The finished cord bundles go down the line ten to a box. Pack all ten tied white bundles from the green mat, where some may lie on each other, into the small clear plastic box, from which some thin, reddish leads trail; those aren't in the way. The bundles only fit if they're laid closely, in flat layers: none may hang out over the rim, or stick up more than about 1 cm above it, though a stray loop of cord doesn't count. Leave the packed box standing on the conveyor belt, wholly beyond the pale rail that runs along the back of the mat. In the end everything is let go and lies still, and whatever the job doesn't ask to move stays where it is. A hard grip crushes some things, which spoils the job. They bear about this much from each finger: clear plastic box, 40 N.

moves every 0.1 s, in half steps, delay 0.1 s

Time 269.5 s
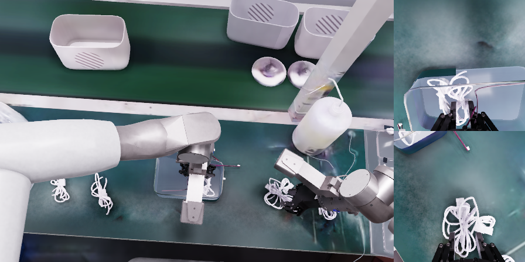C566 R566712295471594517559504580028e628613225 L509714310500600500401500511018e441609285

R498500498500498500486 L504502500500500498514
R498498498500500500486 L502502500500500498508e496510498
R498498500500500500486 L500500500500500500505
R498498500500500500488
R500500502500500500488
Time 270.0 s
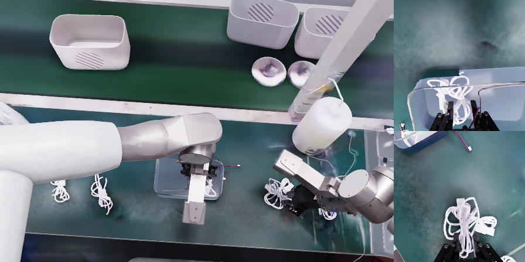C566 R566712295471594517559504581020e628613226 L510715310500600501401500511026e441610285

R500500502500500500493
R500500502500500500493
R500500500500500500493
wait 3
R500488500 L498486500
R500476500 L500472500
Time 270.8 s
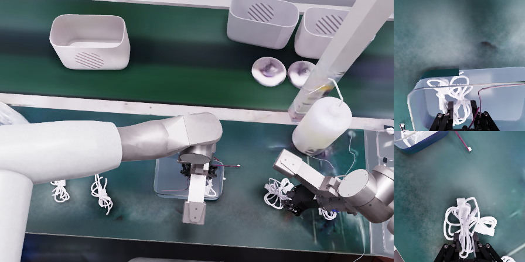C566 R566712295471594516559504581020e628613226 L510714309500600500401500511026e440608285

R500456500504478498490 L496444502
R500442500505458493490 L490426505
R489448507507442491490 L452440517502500500518
R475462511509432489490 L416460525502500500518
R457482513509426487490 L383484533500496500512
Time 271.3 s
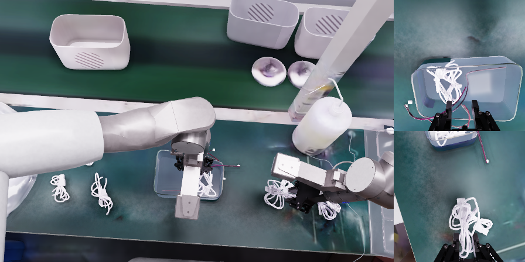C566 R564701295471595508522498597020e627610229 L501701312500600500401500511041e432602283

R445494514509426487490e473510565 L375494534500494500500
R439500515509426487490e465514570 L377502531500464500500
R435504513507426489490 L388502526500438500500
R437504511507426487490 L390502526498428502500
R439502515509426487490 L390502526498428500500
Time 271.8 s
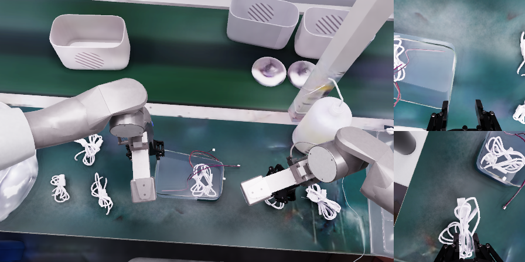C566 R549700298480598499456492589020e618610246 L472701319500600500403500475043e411600277

R439502515509426487490 L390502528500428500500
R441502514509426487490 L388502526500426502500
R439502513507426487490 L392502526500428502500
R439502515507426487490 L392504526500430502500
R439502515509426487490 L402510523500454500500
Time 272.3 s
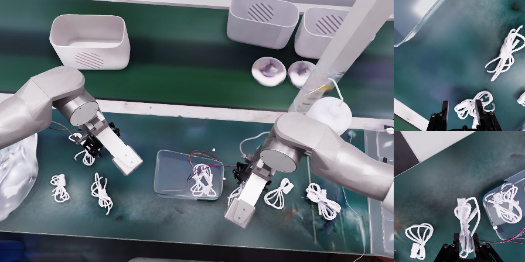C566 R534701301493600497409494541020e603608262 L446701326500600500438500422043e398600269

R441502514509426487490 L414516519500480500500
R431502516505454491490e419478547 L439516513500492500500e491496491
R420504519502482496490e414482544 L457512509e498494498
R412504522502494498490 L479504506
R406506522 L492502503
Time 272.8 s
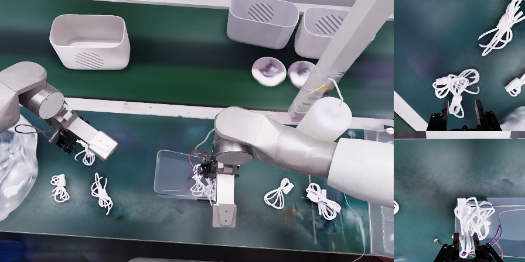C566 R516701306500600500400499507020e584605273 L432704330500600500446500416043e394601266

R413506517
R425506514e421498517
R449506510e441490510
R469504509 Le507488505
R487502505 Le507488505
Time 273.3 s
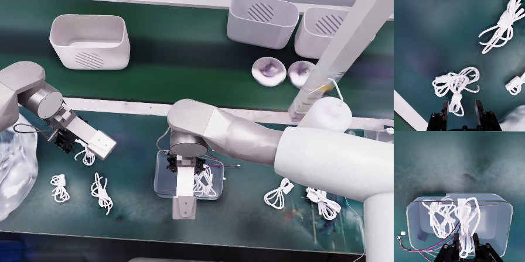C566 R500702309499600500400499507020e569606277 L432704329500600500446500416043e394600266

R494502501
hold
hold
hold
hold
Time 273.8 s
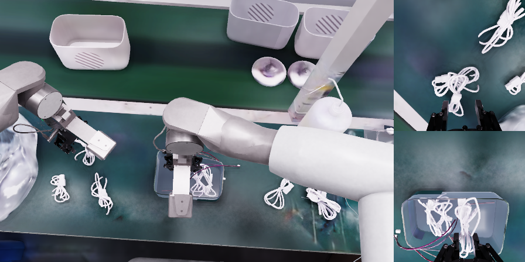C566 R499702310499600500400499507020e567606277 L432704329500600500446500416043e395599266

hold
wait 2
L500502502
R500504500 L500506500
R500506500500498498490 L500508500
R500506500e488488501 L500510498
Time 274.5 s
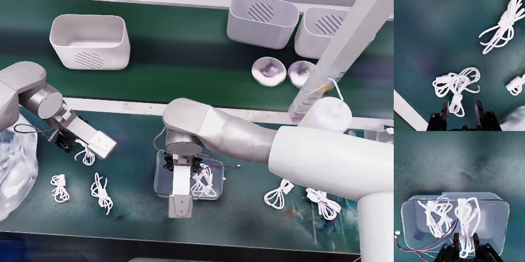C566 R499703309500600500400500506020e566606277 L432705330500600500445500416043e395599266

R500504502500496500490e488486501 L498510500
R501502506 L498512500
R500502504 L498508500
R500504502 L498506498
R500506500 L496506500
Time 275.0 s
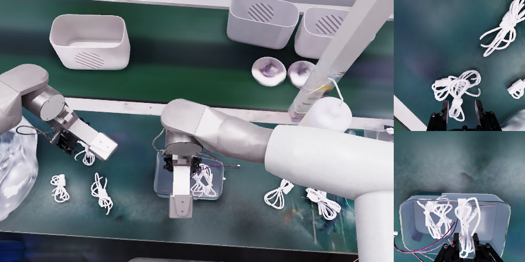C566 R499704310500600500400500505020e565605277 L432706330500600500445500416043e396600267

R500508500 L496508500
R500508500 L496508500
R500508502 L498506500
R500508502 L498506500
R500510502 L498506500
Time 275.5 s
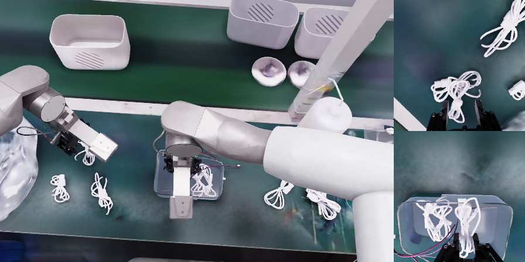C566 R499706310500600500400500505020e564606278 L432708330500600500446500416043e396600267

R500510500 L498506500
R500508500 L498506500
R500508500 L498508500
R500508502 L496508500
R500508502 L496506498
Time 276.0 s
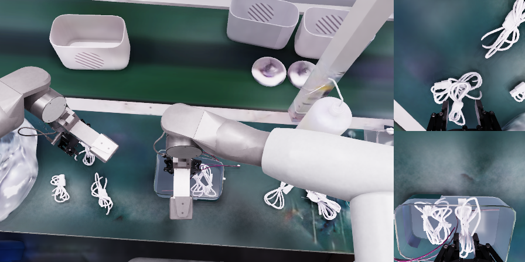C566 R499708309500600500400500505020e564607278 L432709330500600500446500416043e396601267

R500508502 L498506498
R500510500 L498506500
R500510500 L498508500
R500508500 L498506500
R500508500 L498506498
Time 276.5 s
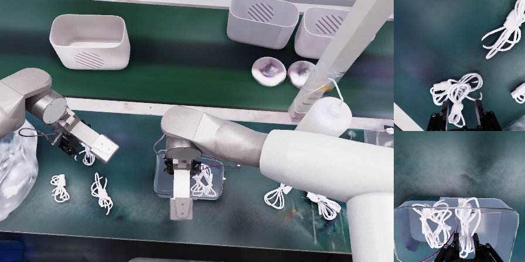C566 R499710310500600500400500505020e563608277 L432710330500600500446500416043e396601268

R500508500 L498506500
R500508502 L498508500
R500508502 L498508500
R500510500 L498508498
R500510500 L498506498
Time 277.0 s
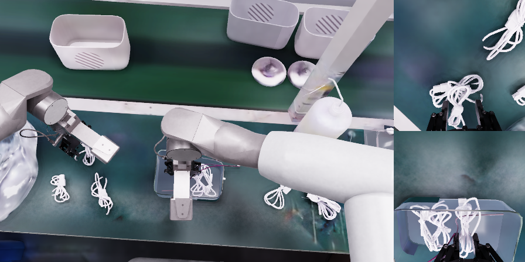C566 R499712310500600500400500505020e563609277 L432711330500600500446500416043e397602268

R504506500 L498504500498500502493
R506504501 L498502500498500502493
R508504501 L498502500500500500486
R510504501 L498502500500500500487
R510504499 L498502500500500500491
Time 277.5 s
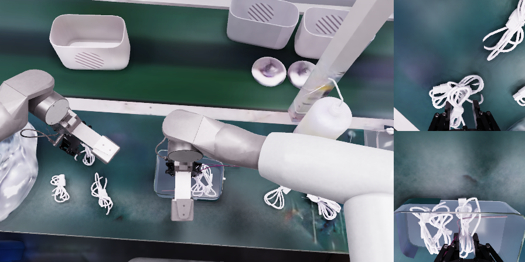C566 R500714310500600500400500505020e563610277 L432712330500600500446500416028e397602268

R510504499
R510504499
R510504499
R508504499e510512499
R508504499e510512499
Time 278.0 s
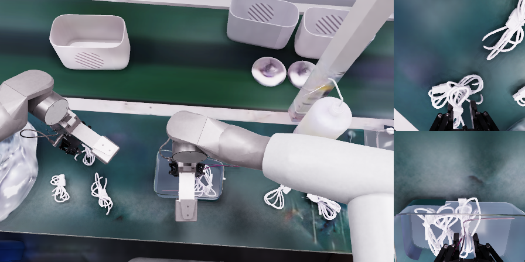C566 R502715310500600500400500504020e565610277 L432712330500600500446500416025e397602268

R506504497
R504502500500500500514 L500500500500500500493
R502500500500500500508 L500500500500500500493
R502500500500500500505 L500500500500500500487
L500500500500500500488
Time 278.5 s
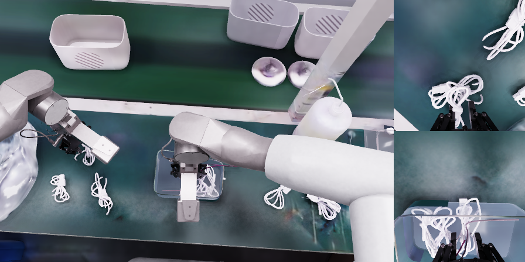C566 R503715309500600500400500505028e566611277 L432712330500600500446500416019e397602268

L500500500500500500489
L500500500500500500490
L500500500500500500490
L500500500500500500494
L500500500500500500495
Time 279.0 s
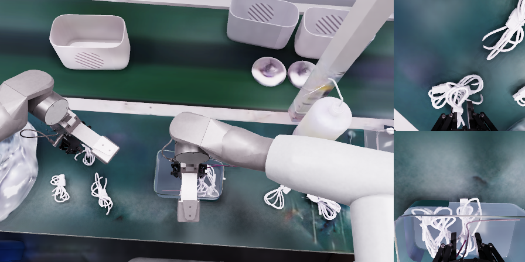C566 R503715309500600500400500505028e566611277 L432712330500600500446500416015e397602268

L500500500500500500495
hold
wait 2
R500482500 L500492500
R500466500 L500484500
R506440503500500500516 L500466502500504500490
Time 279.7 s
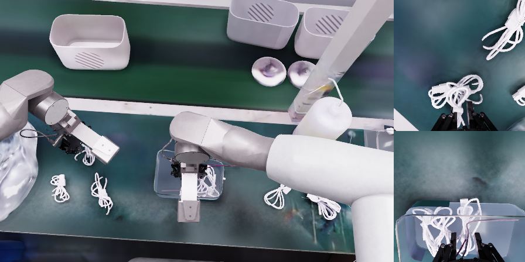C566 R503712309500600500400500504028e569609277 L432711329499600500445499416015e397601268

R514422502500500500516 L500452502500508500490
R552440498502534500511 L524448497502526498490
R585468491502566500500 L545450489502542498490
R613492482500576498500 L578470477500552500490
R616498479500576500500 L601488471500554500490
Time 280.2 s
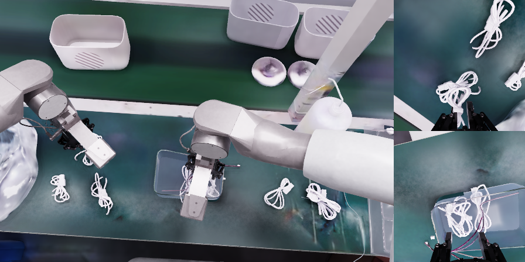C566 R518701307500600500409500541043e583603273 L439701327499600500425499434015e398597268

R622504477500578500500 L617498465500556498490
R622504479500578500500 L613498466500556498490
R620504479498576500500e588496440 L613500464500558500490
R618504479500578500500 L615502463500558500490
R621504481500578498500 L613502462500556498490
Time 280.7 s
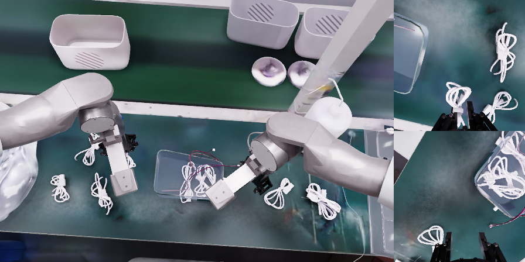C566 R548702302500600500457500590043e607603259 L467701319499600500402499479015e409596275

R618504477500578500500 L607502464500554498490e559512528
R620506479500578500500 L591504470500538498490
R618506477500578500500 L578504475500520498490
R607504480500570500500e547526418 L556504482500508500490
R593504482500562502500e536526428 L547506485
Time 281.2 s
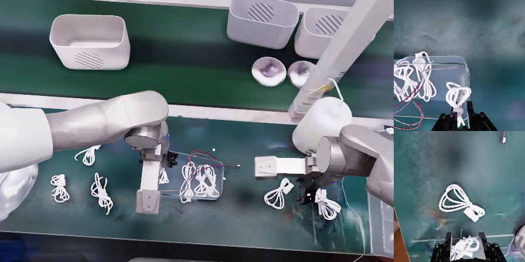C566 R577703298501600500523500597043e622605241 L488702312500600500400500507015e421597281

R567504485500546502500 L531504491
R549504491500532500500 L519502494
R522502498500514500500 L508500499
R508500499 L504500500
R500500500
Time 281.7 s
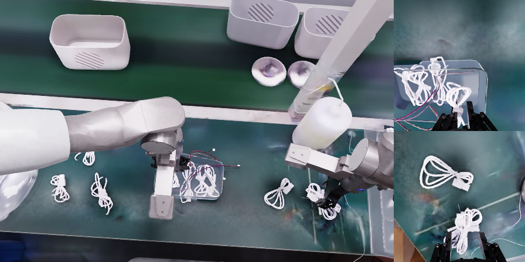C566 R587704295500600500546500589043e626608232 L493703310500600500400500507015e426598282

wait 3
R502502500 L500504500
R502504500 L500506500500502500490
R502506500 L500508500
R500508500498498500500 L498510498500504500490
R500506500 L498508498
R500506500 L498508498
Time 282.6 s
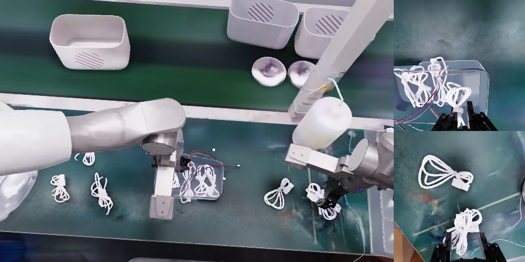C566 R587705296500600500545500589043e626608232 L493704310500600500400500509014e426599282

R500508498 L498508500
R500508498 L498510498
R500508498 L498510498
R500506500500498500500 L498510500
R500506500 L498510500
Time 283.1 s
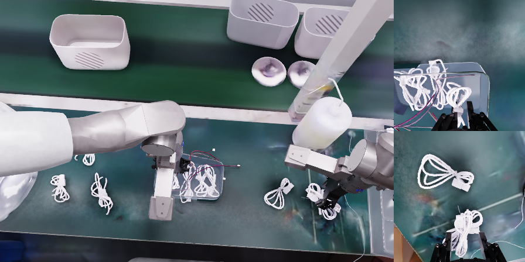C566 R587706295500600500545500589043e626609232 L493706310500600500400500509014e426600283

R500508500 L500510500
R500508498 L500510500
R500508498 L498510500
R500506498 L498508500
R500506500 L498508500
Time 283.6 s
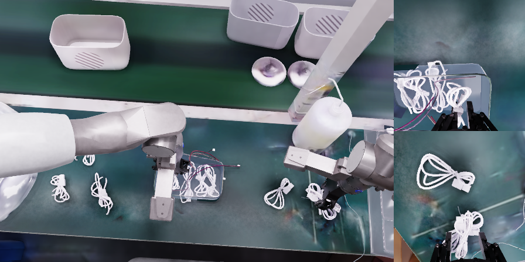C566 R588707295500600500545500590043e626609233 L493708310500600500400500509014e427601283

R498508500 L498508500
R498508500 L498510500
R498508498 L500510500
R500506500 L500508500
R500506500 L498508500
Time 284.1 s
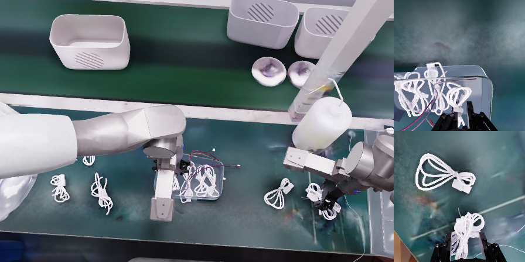C566 R588709295500600500545500590043e626610233 L493709310500600500400500509014e427602283

R500506500 L498510500
R498508498 L498510498
R498508500 L498510498
R498506500 L498508500
R500506500 L500508500
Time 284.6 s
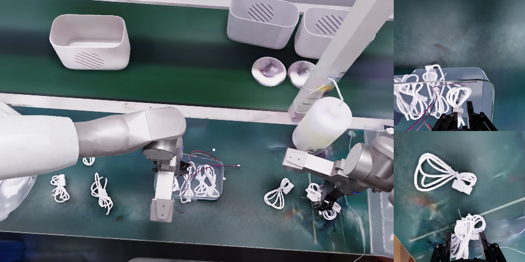C566 R588710295500600500545500590043e625610234 L493711310500600500400500509014e427603283

R500506500e499492506 L502508500
R498506500e497492506 L500510500
R500506502 L500510500
R500504502 L500508500
R500504500500498500493 L502508500
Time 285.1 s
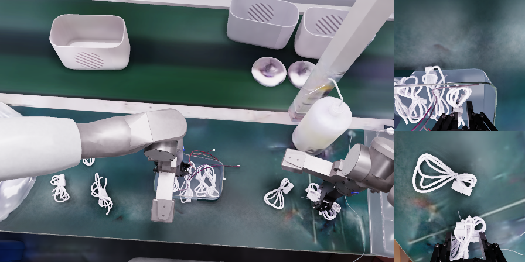C566 R588711295500600500545500590043e625609234 L493713310500600500400500509014e428604283

R500502500500498500493 L502508500
R500502500500500500491 L504508500
R500502500500500500494 L504508500
L502506500
R500500500500500500486 L500504500500502500514
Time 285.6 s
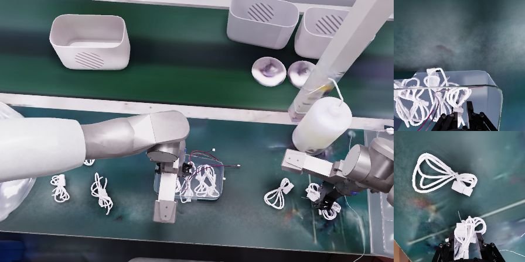C566 R587712295500600500544500590032e625609234 L494714310500600500400500509014e429605283

R500500500500500500493 L500502500500502500509
R500500500500500500486 L498502500500500500505
R500500500500500500486
R500500500500500500486
R500500500500500500486
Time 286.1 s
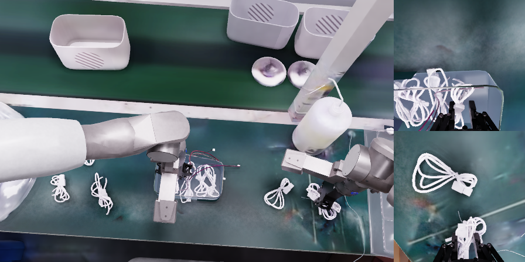C566 R587712295500600500544500590024e625609234 L494715310500600500400500509022e429605283

R500500500500500500493
R500500500500500500493
R500500500500500500493
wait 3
R500490500 L500486498
R500478500 L500474498
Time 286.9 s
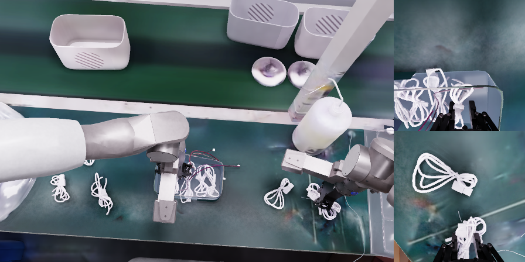C566 R587711296500600500544500590025e625608234 L494714310500600500400500509022e428604283

R498454500500482500490 L498446502
R498434500500464500490 L496426502
R466448506502446500490 L458434501502492500533
R439472511502434500490 L421456495502484500533
R414492507498428500490 L384480490500476500523
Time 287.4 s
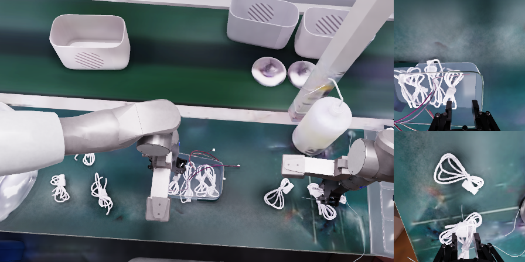C566 R581701296500600500509500600025e624604236 L486702309500600500400500503049e419598279

R411496510500428500490 L370492486500474500506
R408500508500426500490e466500558 L362498485500474500500
R408500506498426500490e460500559 L365500482500474500500e393508425
R406502506498426500490 L365500482500472500500e400514416
R409502510500428500490 L367500482498472498500
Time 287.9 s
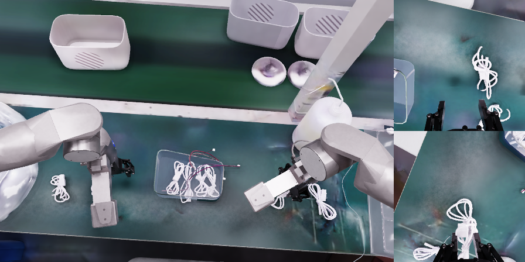C566 R558701299500600500445500584024e615603250 L452701306500600501402500480054e394596264

R410502508500428500490 L367502482498474500500
R412502508500428498490 L368506486500474500500
R411502510500428498490 L390520488500482500500
R411502510500426500490 L413532491500492500500
R409502512500434500490 L445530492e482524468
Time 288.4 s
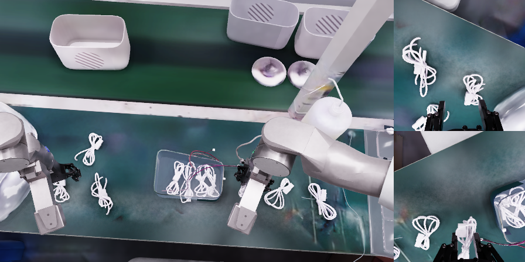C566 R536701301500600500405500532024e600601265 L423705303500600500406500465054e379599246

R409504512500444500490e419494547 L463524492e488522479
R418506509500470500490e425496536 L486510498
R435508509502492500490 L496502500
R454506505 L502498504
R468504501
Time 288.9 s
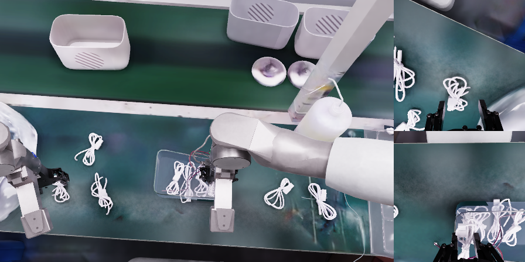C566 R518703303500600500400500508024e585601273 L418708301499600500407499464054e378602243

R484502502e481492506
R494500501e488490503
hold
hold
hold
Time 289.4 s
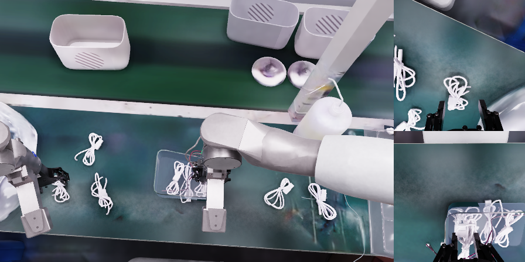C566 R516703303500600500400500508024e582601274 L418708302499600500407499464054e378602243

hold
R500502500500498498490 L500502498
R502506500 L500506498
R502508500500494500490 L498508498
R502508500498494500490 L498510498500498500500
R502506500e488488503 L498510498
R500508500e488486503 L498510496
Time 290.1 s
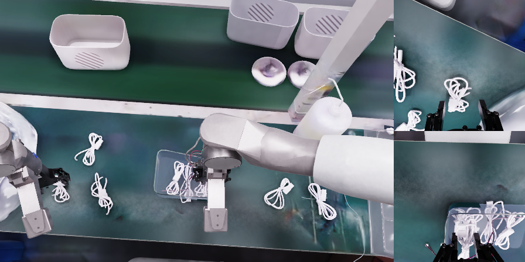C566 R516704303500600499400500505024e581601274 L419709302500600500407500464054e378603243

R502506502 L498510496
R500506500 L498510498
R500506500 L498510498
R500508500 L498510498
R500508500 L498510498
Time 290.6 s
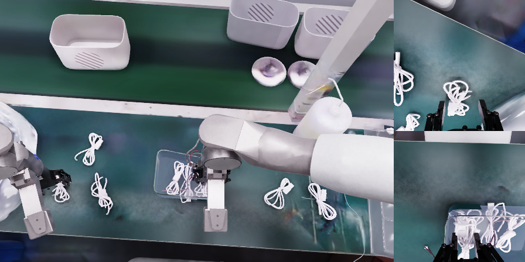C566 R516706303500600499400500505024e580600274 L419711301500600500407500464054e378603244

R500508500 L498510498
R500508500 L498510498
R500508500 L498510498
R498508500 L498510498
R500508500 L498510498
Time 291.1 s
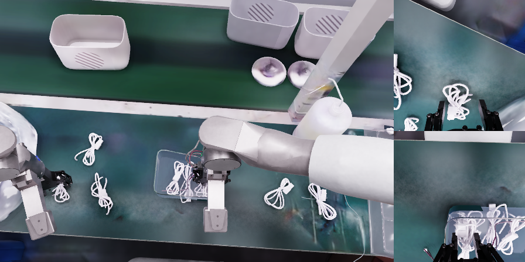C566 R516707303500600499400500505024e580601275 L419713301500600500407500464054e378603245

R500508500 L498510498
R500508500 L498510500
R500508500 L496510500
R500508498 L496510498
R502508498 L498506498500498500493
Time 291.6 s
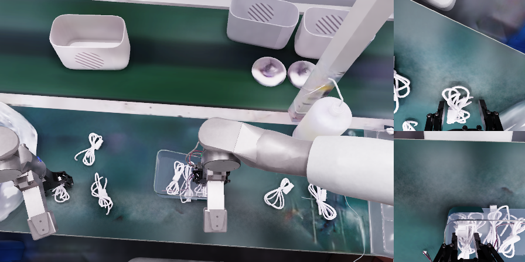C566 R516709303500600499400500505024e579602275 L419715301500600500407500464054e379604246

R502508500 L498502498500498500493
R502508500 L498502498500500500488
R504508500 L498502498500500500491
R502506500500498500514 L496502498500500500486
R502504500500498500508 L498500498500500500486
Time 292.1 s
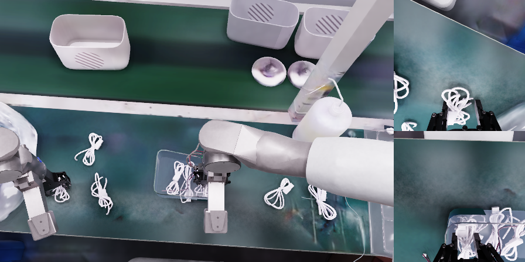C566 R517710303500600499400500504027e579602275 L419716301500600500407500463038e379604246

L498500498500500500486
L500500500500500500486
L500500500500500500486
L500500500500500500486
L500500500500500500493
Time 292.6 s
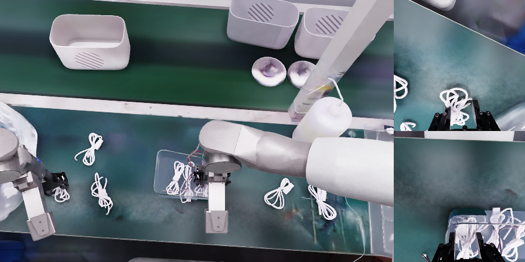C566 R517711303500600499400500504032e579602275 L418716301500600500407500463033e379604245

L500500500500500500493
L500500500500500500493
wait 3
R500486500 L500488500
R500472500 L500478500
R520450500502496500500 L502448502502504500490
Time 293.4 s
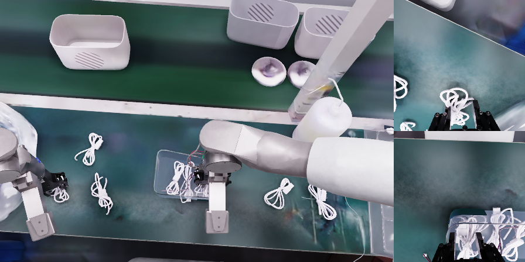C566 R517709303500600499400500504032e582601274 L418714301500600499407500463033e378603245

R538438498502490500500 L502424504502508500490
R584458497502480500500 L545430511504516500490
R618482493502470500500 L584446517504522500490
R642498489500468500500 L626472514502528498490
R639498487498468500500e609522428 L639490517502526500490
